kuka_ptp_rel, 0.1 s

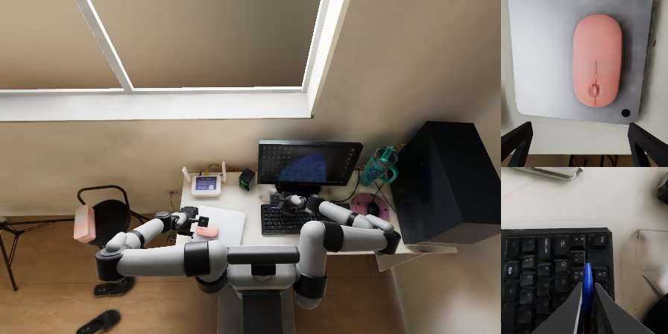R joints -30 73 -59 -129 11 20 -35, 337 -102 90, 10 56 -82, 99 -2 10, 10. L joints -77 88 -108 -114 -2 -2 -31, 255 287 113, 14 -25 -96, -97 16 -19, 79. Camera -145 36 1300, 51 -1 -86, -1 -100 0

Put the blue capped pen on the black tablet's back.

R: PTP_REL {A1 -0.43, A2 -2.61, A3 -0.53, A4 -0.57, A5 0.01, A6 4.08, A7 0.51}
R: GRIP(0.0)
L: PTP_REL {A1 -0.24, A2 0.33, A3 0.09, A4 0.12, A5 0.00, A6 -0.34, A7 -0.29}
L: GRIP(80.4)
